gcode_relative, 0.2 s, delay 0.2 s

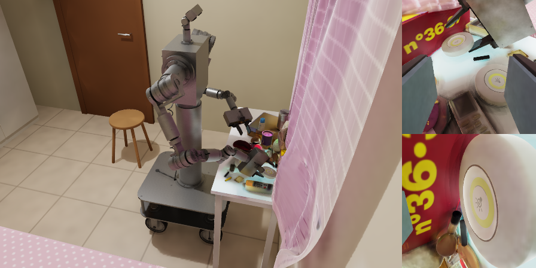R 508 -211 51, 70 37 -61, -55 -28 -79, 80. L 361 -38 162, 52 -74 -41, -82 -58 0, 44. Base. Camera 462 -1510 1138, -20 80 -56, 97 24 0

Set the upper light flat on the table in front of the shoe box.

T1 G91 G1 X-6.9 Y-3.1 Z0.5 A0.0 B0.0 C0.0 S80.4
T2 G91 G1 X0.0 Y0.0 Z0.0 A0.0 B0.0 C0.0 S44.8
